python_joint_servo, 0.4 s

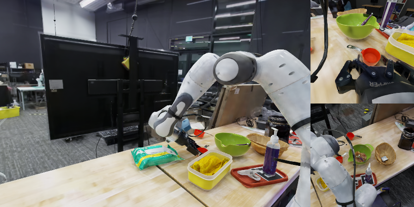R joints 18 37 -11 -103 -26 90 -28, 459 -81 17, -59 -62 -53, -72 69 0, 79. Camera -20 613 429, 79 -59 -18, -60 -80 3
arm.servo_j([0.309, 0.654, -0.196, -1.797, -0.462, 1.575, -0.480])
arm.gripper.move(0.079)

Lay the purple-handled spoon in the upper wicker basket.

arm.servo_j([0.309, 0.652, -0.194, -1.796, -0.453, 1.570, -0.479])
arm.gripper.move(0.078)
